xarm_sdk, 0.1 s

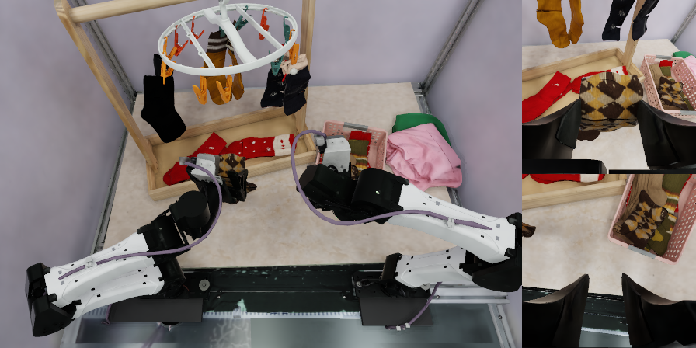R 179 -105 252, 70 9 -70, 11 -99 -2, 46. L 234 123 265, 95 -29 -8, -28 -95 16, 72. Camera -158 16 955, 48 4 -88, 0 -100 -4
right.set_servo_cartesian([178.6, -105.2, 251.7, -178.7, -45.2, 5.5])
right.set_gripper_position(447)
left.set_servo_cartesian([234.5, 122.7, 265.1, 117.6, -79.5, 45.6])
left.set_gripper_position(708)

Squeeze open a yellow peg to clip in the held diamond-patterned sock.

right.set_servo_cartesian([184.0, -74.9, 287.2, -178.3, -48.4, 15.6])
right.set_gripper_position(387)
left.set_servo_cartesian([231.2, 107.7, 310.0, 54.8, -77.4, 101.3])
left.set_gripper_position(610)
